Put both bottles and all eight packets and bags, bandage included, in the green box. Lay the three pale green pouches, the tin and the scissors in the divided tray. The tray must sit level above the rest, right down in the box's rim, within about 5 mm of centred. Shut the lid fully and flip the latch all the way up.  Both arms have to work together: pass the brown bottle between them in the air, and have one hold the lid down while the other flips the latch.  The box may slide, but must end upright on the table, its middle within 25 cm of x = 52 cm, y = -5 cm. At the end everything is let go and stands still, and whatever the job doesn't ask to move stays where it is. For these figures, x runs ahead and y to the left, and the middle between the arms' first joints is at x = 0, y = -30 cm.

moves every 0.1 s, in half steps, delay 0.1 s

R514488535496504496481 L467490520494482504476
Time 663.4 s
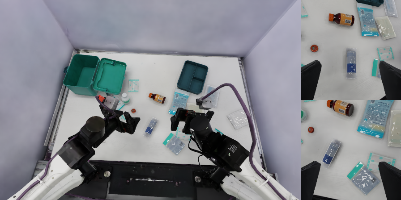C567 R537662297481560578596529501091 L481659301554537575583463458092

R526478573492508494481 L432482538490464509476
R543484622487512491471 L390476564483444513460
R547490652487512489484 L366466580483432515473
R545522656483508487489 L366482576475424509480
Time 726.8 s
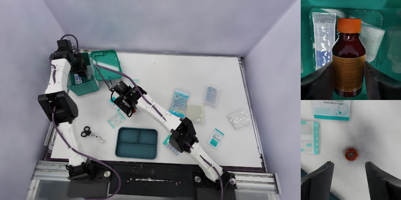C567 R474704325471592526565499576049 L397700384484586548593497536044

L495536482488500505490
L495532482488500505490
L495532482488500505490
L497532484488500503490
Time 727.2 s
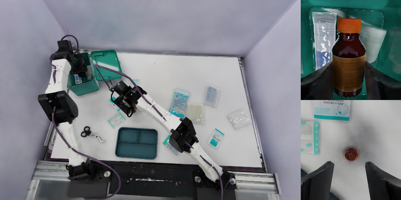C567 R474704325471592526565499576049 L397700384484586548593497537044

L499526486490500503490
L499516490494500500490
L502504492
L504494496
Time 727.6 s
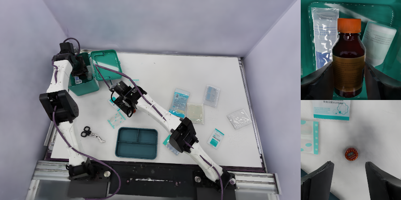C567 R474704324471592526565499576049 L396705382482588544593500537044

L502492498
L502490498
L502490498
L502490500
L502490500
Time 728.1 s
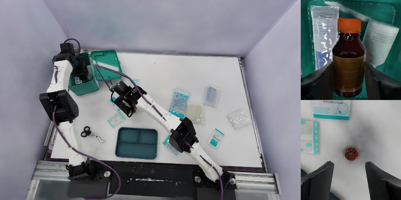C567 R474704324471592526565500576049 L396706382483589543593500537044

L502488502
L500488502
L500488502
L500488502
L500488502
L500488502
L500490502
L500490502
L500490502
L500492502
L500496502
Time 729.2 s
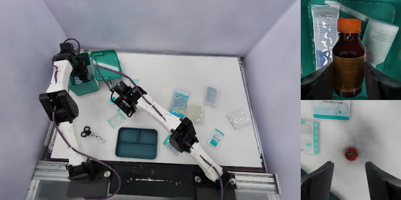C567 R474704324471592526565500576049 L396704381482588543593500537044

hold
hold
hold
R502516500
R506532500
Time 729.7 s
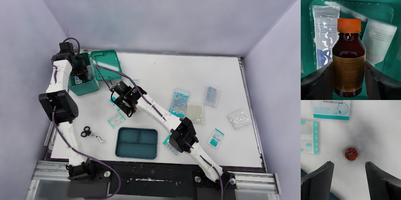C567 R474705324471592525565500576049 L396704382482588544593500537044

R506540500
R496516508506498508500
R481484521513498515500
R500500500500500500500
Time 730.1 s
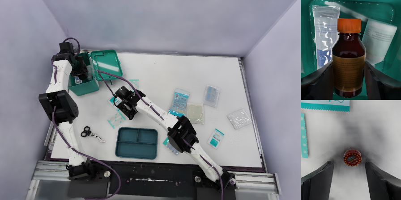C567 R478715321477595521565500576049 L396704382482588544593500537044

R500500500
hold
hold
hold
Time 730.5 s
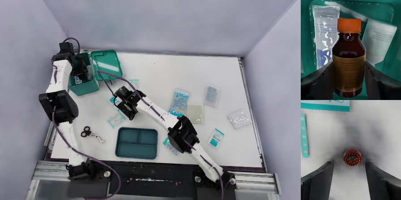C567 R478715321476595521565499576049 L396704382482588544593500537044

hold
hold
hold
hold
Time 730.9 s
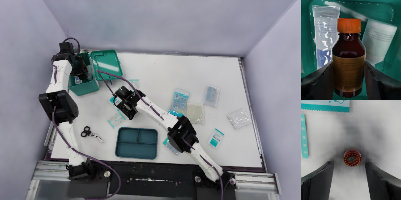C567 R478715321477595521566500576049 L396704382482588544593500537044

R500472500
R500446500502500502500
R496428504506500508500
R496424506509500512500
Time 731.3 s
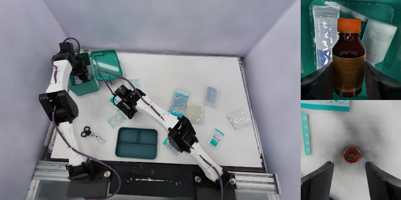C567 R477712322476595521566500576049 L396704382482588544593500537044

R496424508511500513500
R493412512515500517500
R491426513513500515500
R487448517511500511500
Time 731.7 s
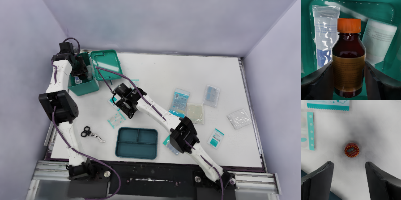C567 R477707322474594523566500576049 L396704382482588544593500537044

R487474517508500508500
R489488517506500506500
R495504510
R496518508500500500500
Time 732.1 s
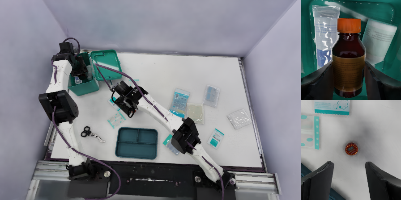C567 R475702323471592526566500575049 L396704382482588544593500537044

R496516508
R496512508
R498504506
R498494508
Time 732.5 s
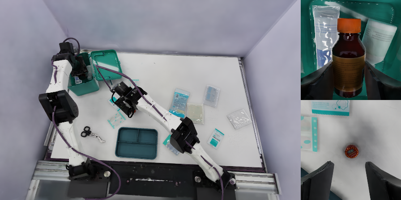C567 R475705323472593525566500575049 L396704382482588544593500537044

R498494508
R498494508
R498494508
R498494506
R496494506
R496494504
R498496502
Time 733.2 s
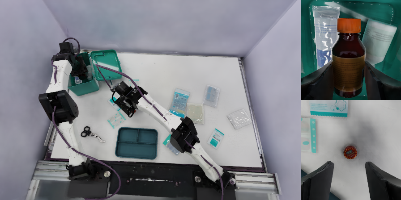C567 R475705324472593525566500575049 L396704382482588544593500537044

R498496500
hold
R500496498
R502496498
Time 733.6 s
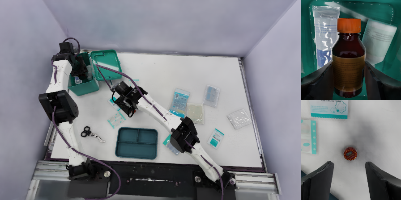C567 R475705324471592526566500575049 L396704382482588544593500537044

R502496498
R502496498
R500494498
R498490500
R498490500
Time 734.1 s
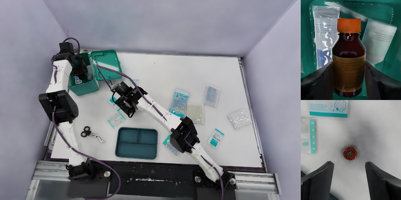C567 R475706324472593525566500575049 L396704382482588544593500537044

R498490500
R498490500
R498490500
R498492500
R498496500
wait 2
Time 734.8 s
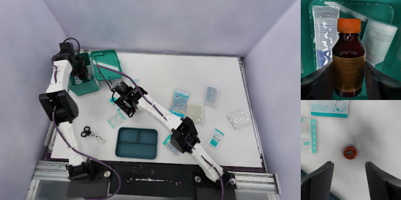C567 R475705324471592526566500575049 L396704382482588544593500537044

hold
R500516500
R500532502
R500544502
R500550502
R496542504
R496532504
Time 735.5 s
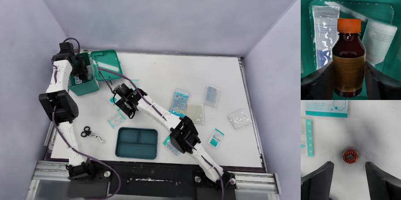C567 R476710324473593525566500575049 L396704382482588544593500537044

R494522506
R496520504
R498522504
R498524502
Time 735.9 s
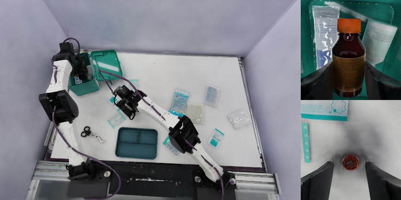C567 R476714324472593525566500575049 L396704382482588544593500537044

R500520502500498500495
R500514502500498500495
R502514500500498500495
R502514500500498498491
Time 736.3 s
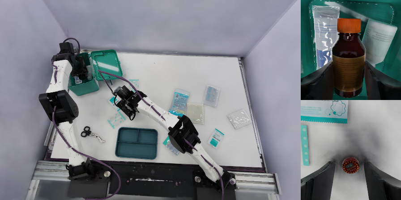C567 R475715324471592526566500575045 L396704382482588544593500537044

R502514500500498498495
R504514498498500498491
R502514498498500498491
R504514498498500498495
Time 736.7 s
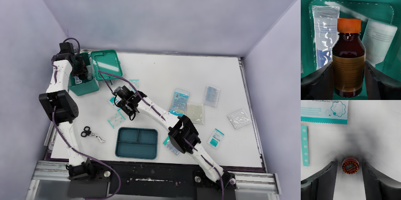C567 R475715325471592526566499576033 L396704382482588544593500537044

R504512498498500498491
R504512496498500498491
R504512496498500498495
R504512496498500498491
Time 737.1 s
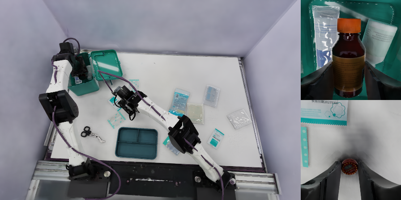C567 R475715325471592527565499576025 L396704382482588544593500537044

R504512496496500498495
R504512496496500498495
R504512496496500498495
R504512496498500498506
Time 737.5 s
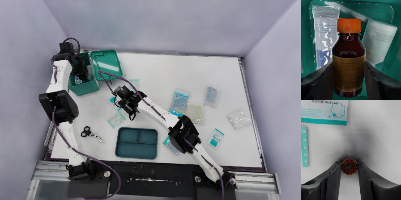C567 R475715325470592527565499576025 L396704382482588544593500537044

R504512496
R504510496
R504512496
R504512496
R504512496
R504512496
R504480496496500498490 L500498500500500500514
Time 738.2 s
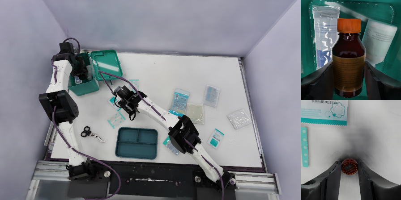C567 R475715325470592527565499576025 L396704382482588544593500537044

R504448496 L500498500500500500509
R522420463498502498490 L500498500500500500509
R536396436500506500490
R558406394500510500490 L502464496504500500500
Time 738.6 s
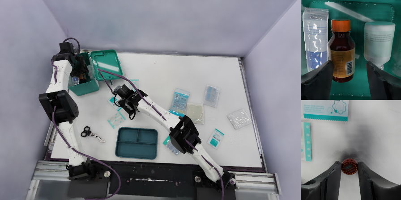C567 R477712322472593524565500576024 L396704382482588544593501537053

R557394385508514508490 L502426494508500502500
R540400388515514513490 L504378492514500503500
R530418396517516515490 L505330488520502505500
R521446419515516515490 L519294475526498506509
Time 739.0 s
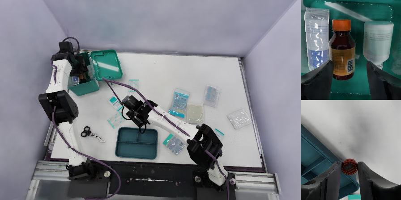C567 R491702302476595522568500574024 L396701382482588545593500537053

R524468431513514511490 L530282460528494506509
R517480451513512511490 L568334426516484505527
R508482463513510511490 L606398400504474502521
R493498484513510511490 L635476378492460498515
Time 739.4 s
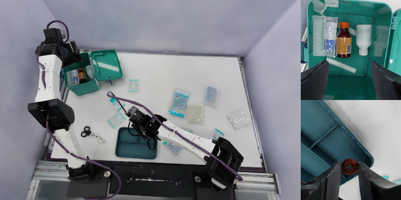C567 R498701289476594524570500571024 L400670378477578558592498540074

R484516501511508511490 L639514378490450497500
R481526511511508509490 L625540381492440498500
R481530513510506507490 L609546384494432500500
R481528515510506507490 L586564391496438502500
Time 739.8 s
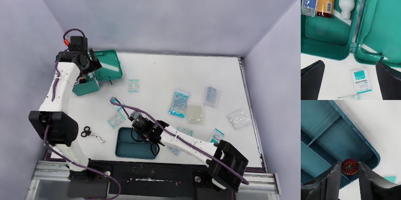C567 R499705286475593526571500570024 L424672362470581549584499554081

R481530513508504506490 L572580400498446504500
R483528511506504504490 L545590415500460504500
R483524511506504504490 L528588438504468504500
R483518511506504504490 L516572465508476504500
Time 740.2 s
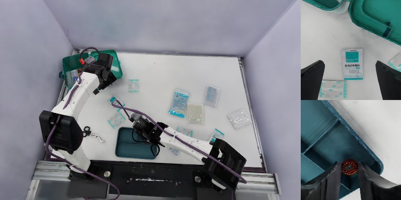C567 R498710286474593527572500570024 L438686348460584538572503569081

R484516509506504504490 L511558479510482503500
R486510509506504502490 L509546485510486503500
R486506509506504502490 L507546482506490504500
R488502509506504502490 L505542482504492504500
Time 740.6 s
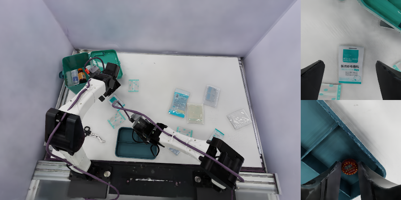C567 R498712287473592527572500570024 L441695345458583537567501574081

R488500507506504502490 L503540480500492506500
R490500507504504502490 L501536480500494506500
R490498507504504500490 L499536478498494506500
R490498505 L497540474494496506500
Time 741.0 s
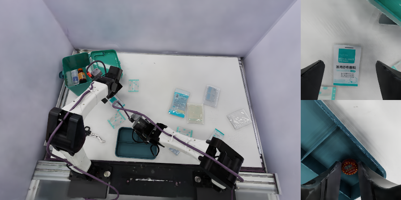C567 R498713287473592528572500569024 L443699345458582539565497576081

R492498504 L495538474494496508500
R490494505 L495532476492496508500
R490490507 L493528476492496508500
R490490507 L491524477490498509500
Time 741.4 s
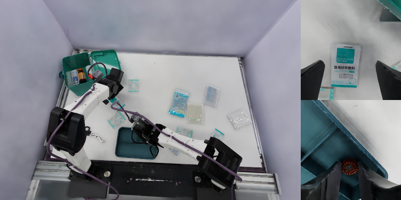C567 R498714287475592529573499569024 L444701344458582540565496576081

R492490506 L489522477492498508500
R494494504 L489520477492498508500
L489520477492498508500
L489518477492498508500
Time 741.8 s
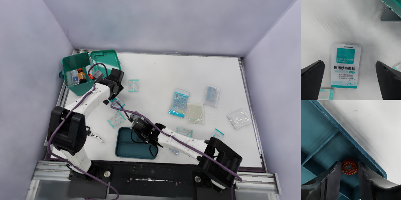C567 R497713288473592530573499568024 L444702344457581539564497576081

L491514482492498506500
L493508488494498504500
L496504492
L498500494
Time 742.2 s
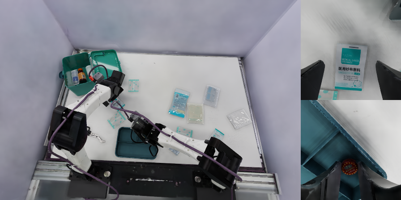C567 R496712288473592530573499568024 L443704342455581537564500577081

L500498496
hold
hold
L502496502
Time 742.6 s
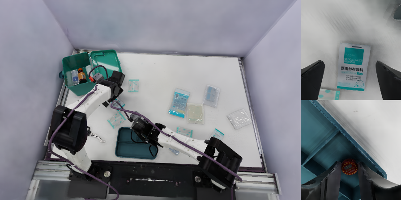C567 R496712288473592530573499568024 L442705341454581536563502577081

L502496504
L502496504
L502496504
L502496504
L502496504
L502496504
L502496504
L502496504
L502498504
L502496504
R508482502500502500506 L506512506502510498500
R516462503500504500500 L513526509502520498500
R520460505 L515538509502520498500
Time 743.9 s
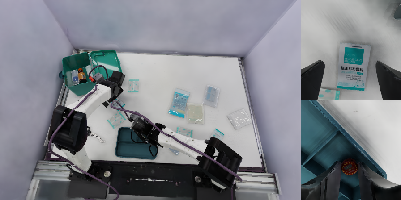C567 R496712288473592530573499568025 L443705342454581536564502577081

R524458503500506502500 L514546503500520498500
R520472503502506502500 L512544501498514498500
R514490501 L508544500498510498500
R512506497 L506542496496508498500
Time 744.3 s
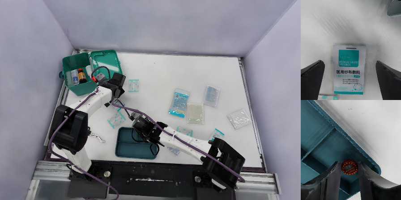C567 R498710288474592530574499567025 L444708343457580541569500573081

R514514495 L504540492496506498500
R514520495 L504536492496506498500
R514524495 L504534492496504498500
R512518497 L501532490496504498495
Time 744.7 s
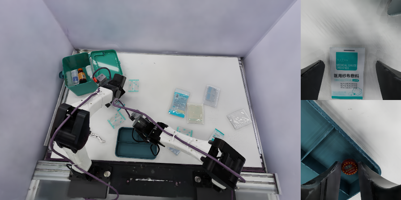C567 R498710288474592530574499567025 L444711344457580542569500572081

R510514497 L501528488494504498495
R512514497 L501524488494504498491
R514514495 L501522488494504498491
R514516495 L501522488494504498491
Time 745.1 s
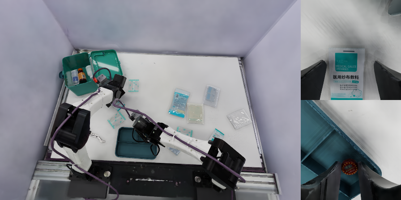C567 R498711289473591531574499567025 L444711344457580542569500572073

R516516495 L501522488496504498491
R514512495 L501520490496504500491
R508506500 L500514492496504500491
L502506500498502500491
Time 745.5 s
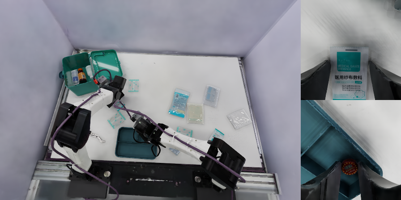C567 R499713288474592530574499567025 L444714342458581541570501571061

R500498504 L500504498498502500491
L500504496498500500491
L498504496498500500491
L498504496498500500495
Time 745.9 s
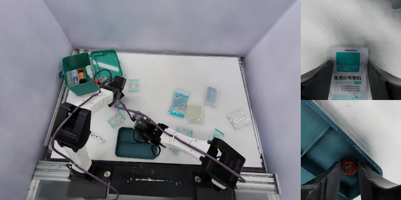C567 R499713288474592531574499567025 L445714343459581541571500571055

L498504496498500500495
L498504496498500500495
L498504496498500500506
L498504496
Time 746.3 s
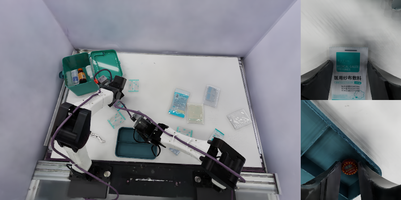C567 R499713288474592531575499566025 L445714343459581541571500570055

L498502496
L498502496
L498502496
L498504496
L498502496
L500502496
L500502496
L500502496
L498504496
R502500500500500500514 L496466498498500500490
R500498500500500500509 L492430500
R500500500500500500507 L490378503
